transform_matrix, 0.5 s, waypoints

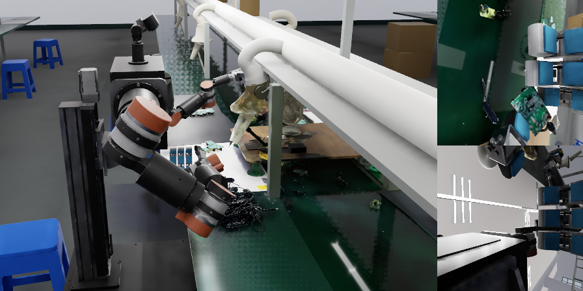R 192 34 167, 9 48 87, 57 -74 35, 35, tips -99 -64 137, -99 -111 135, -74 -129 133, -48 -145 129. L 606 678 225, 35 0 -94, 70 66 26, 8, tips -98 73 131, -96 110 133, -53 95 102, -27 108 92. Camera 42 -1768 838, 13 93 -34, 99 -14 0
right matrix: -0.818 0.569 0.087 0.192 -0.466 -0.743 0.480 0.034 0.337 0.352 0.873 0.167; gripper: 0.035; thumb: -0.099 -0.064 0.137; index: -0.099 -0.111 0.135; middle: -0.074 -0.129 0.133; ring: -0.048 -0.145 0.129
left matrix: -0.622 0.702 0.347 0.606 0.748 0.664 -0.002 0.678 -0.232 0.258 -0.938 0.225; gripper: 0.008; thumb: -0.098 0.073 0.131; index: -0.096 0.110 0.133; middle: -0.053 0.095 0.102; ring: -0.027 0.108 0.092

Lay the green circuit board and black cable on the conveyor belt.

right matrix: -0.818 0.569 0.086 0.192 -0.466 -0.743 0.480 0.034 0.336 0.353 0.873 0.168; gripper: 0.038; thumb: -0.099 -0.065 0.136; index: -0.098 -0.110 0.135; ring: -0.048 -0.144 0.129
left matrix: -0.639 0.716 0.282 0.603 0.750 0.661 0.021 0.693 -0.171 0.225 -0.959 0.200; gripper: 0.007; index: -0.096 0.111 0.133; middle: -0.052 0.095 0.102
